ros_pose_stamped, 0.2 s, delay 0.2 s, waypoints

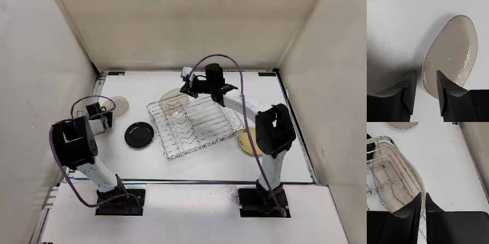R 453 40 193, 32 90 -30, 93 -23 30, 4. L 408 440 25, 64 37 -68, 76 -14 64, 30. Camera -120 23 855, 51 1 -86, 0 -100 -1
right_pose: {position: {x: 0.4528, y: 0.0397, z: 0.1933}, orientation: {x: -0.578, y: -0.562, z: -0.531, w: 0.261}}
right_gripper: {position: 0.0044}
left_pose: {position: {x: 0.4079, y: 0.4395, z: 0.0252}, orientation: {x: 0.648, y: 0.646, z: 0.388, w: 0.106}}
left_gripper: {position: 0.0299}

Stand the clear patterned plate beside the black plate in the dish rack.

right_pose: {position: {x: 0.4404, y: 0.0344, z: 0.1814}, orientation: {x: -0.564, y: -0.560, z: -0.552, w: 0.253}}
right_gripper: {position: 0.0000}
left_pose: {position: {x: 0.4098, y: 0.4428, z: 0.0172}, orientation: {x: 0.649, y: 0.644, z: 0.391, w: 0.107}}
left_gripper: {position: 0.0000}
